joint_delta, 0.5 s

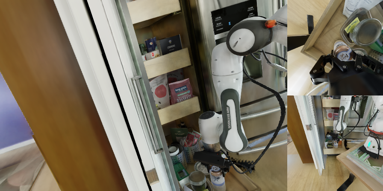R joints 2 43 2 -133 -22 177 107, 472 61 -276, 1 0 -100, 99 13 1, 67. Camera 79 689 456, 74 -60 -30, -67 -69 -28

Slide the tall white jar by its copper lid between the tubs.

R496513509522507482501460
